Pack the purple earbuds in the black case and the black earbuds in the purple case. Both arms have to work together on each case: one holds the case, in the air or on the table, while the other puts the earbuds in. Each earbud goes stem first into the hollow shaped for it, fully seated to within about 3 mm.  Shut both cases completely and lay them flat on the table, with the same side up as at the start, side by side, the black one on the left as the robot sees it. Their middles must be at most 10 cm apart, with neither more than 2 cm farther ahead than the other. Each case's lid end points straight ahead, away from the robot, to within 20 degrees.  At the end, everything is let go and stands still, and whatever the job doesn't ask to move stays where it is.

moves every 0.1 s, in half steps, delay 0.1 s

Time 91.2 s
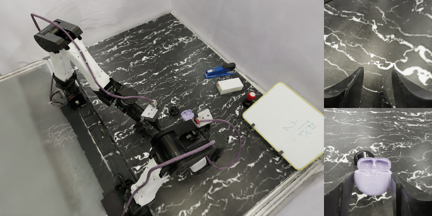C557 R528682358462501592592490538049 L499693342578544455452497412038

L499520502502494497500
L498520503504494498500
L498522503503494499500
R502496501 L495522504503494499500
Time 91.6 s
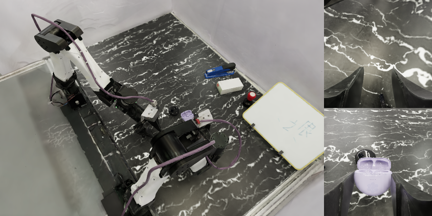C557 R528682358462501592592492538049 L500692341579543455452497412038

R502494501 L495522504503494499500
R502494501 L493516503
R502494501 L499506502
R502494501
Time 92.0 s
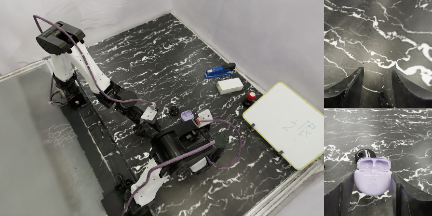C557 R528683358462501592592492538049 L499695342579544458454499411038

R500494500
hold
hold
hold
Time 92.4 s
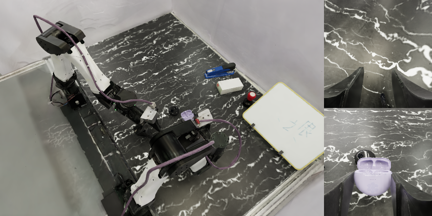C557 R528682358462501592592491538049 L499695342580543458454499411038

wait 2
R486488510 L484482502498500499500
R470474521502498501490 L470464502498500496500
R455462528 L451464509496498495500
R446462532 L447456508494498494500
R448470528498498506490 L452462512493496493500
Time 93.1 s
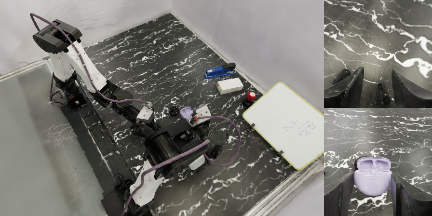C557 R525677360460500592591487539049 L494695343580544458454499411038

R462482521495502508490 L466470509494496494500
R474498514492504512490 L476484508496496495500
R477508509491504513490 L485490505
R480512506492502512490 L491490503498498496500
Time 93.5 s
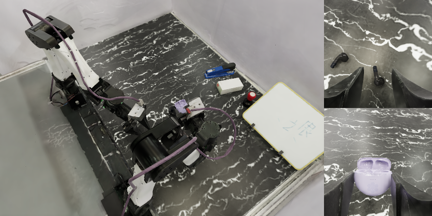C557 R521671363460499591590484540049 L488694344580544459454499411038

R480514506492500512490 L492490502
R481510504493500510490 L493490500497498498500
R480506506493500510490 L492496502
R480506506495500508490 L492498502498498499500
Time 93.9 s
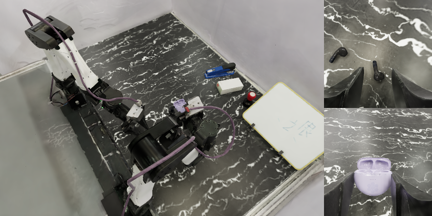C557 R520671364460500592591486540049 L486696345580544459455499411038

R481508504495500508490 L494496501
R483510504493500510490 L496492499
R484514502493500510490 L498490499
R486512500493500510490 L498490499
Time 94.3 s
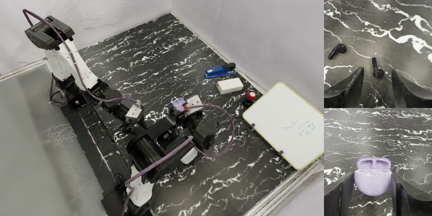C557 R519670364460500592591486540049 L485696345580545459455499411038

R486512500495500508490 L498490499
R486512500495500508490 L498490499
R487510501496500507490 L500490500
R492508502497500505490 L503488499
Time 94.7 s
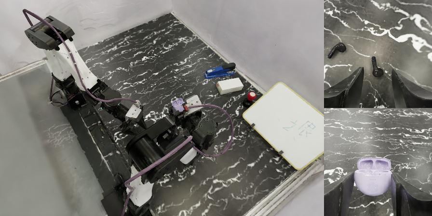C557 R518671364460500591591488540049 L485697345580545460455499411038

R499504502 L503488499
L503488499
L501490498
L501496498
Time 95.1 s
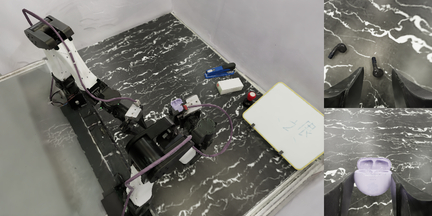C557 R517672365460501592591490540049 L485696345580544460456499410038

hold
hold
hold
L497510501500496500494
L497520501500492500494
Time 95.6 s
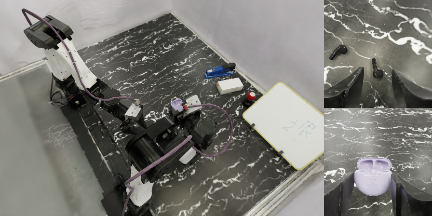C557 R517672365460501592591490540049 L485695345581543460456499410038

L497520501499492502495
L498526503501494503500
L498534506502494504500
L498538506504496505500
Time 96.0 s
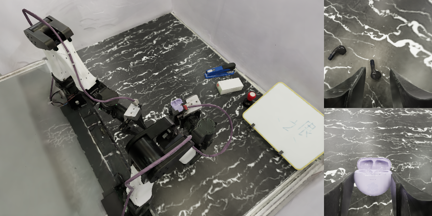C557 R517672365460501592591490540049 L485695345583541461458498409033

L497542505504498505500
L497540505504500505500
L498538503
L498532503
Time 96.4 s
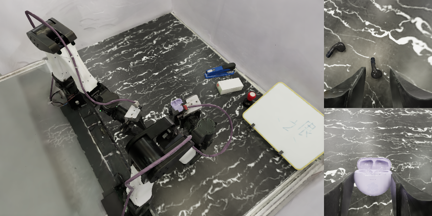C557 R517672365460501592591490540049 L485698345583541462459498409033

L498526503
L496522502
L495520504
L495520504
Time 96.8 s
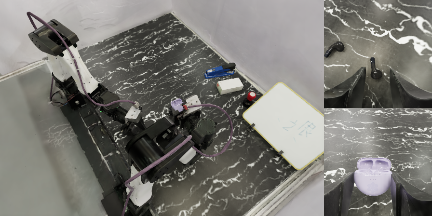C557 R517672365460501592591490540049 L485699345583541462459498409033

L495514504
L499508502
hold
hold
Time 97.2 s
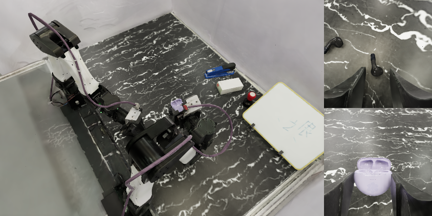C557 R517672365460501592591490540049 L485701345582543462459499409033

hold
hold
hold
L500498500500500500468
L500498500500500500468
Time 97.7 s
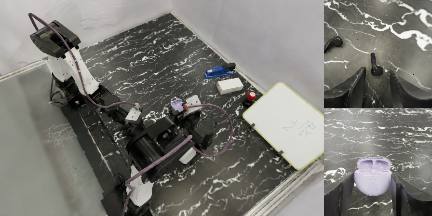C557 R517672365460501592591490540049 L485701345582543463459499409027

L500500500500500500479
L500500500500500500485
L500498500500500500485
L500498500500500500485
L500500500
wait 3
L500480500
L500458500
L502430501
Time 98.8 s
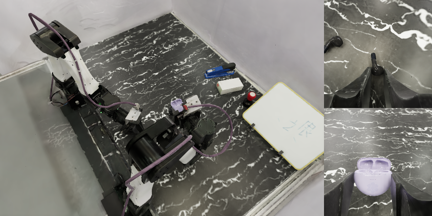C557 R517672365460501592591490540049 L484701345582544463459499409016

L505404503500500500490
L509410501
L512418518507506504490
L512436541515508514490
